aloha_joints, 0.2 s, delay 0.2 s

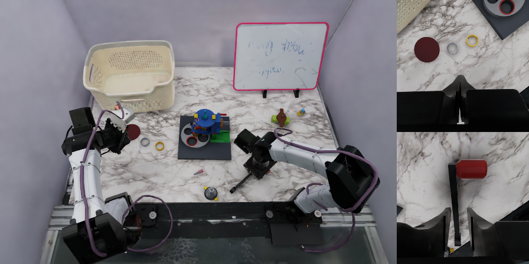R joints 43 81 43 -53 15 92, 154 -174 36, 14 -21 -97, -76 -65 3, 28. L joints 17 56 50 -52 39 45, 234 296 176, 59 -46 -67, -61 -79 0, 0. Camera -168 55 940, 49 -1 -87, -1 -100 1
[0.300, 0.969, 0.870, -0.905, 0.681, 0.783, 0.00, 0.751, 1.409, 0.744, -0.929, 0.266, 1.607, 0.31]

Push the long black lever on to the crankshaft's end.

[0.300, 0.969, 0.870, -0.905, 0.681, 0.783, 0.00, 0.723, 1.436, 0.701, -0.834, 0.263, 1.578, 0.30]
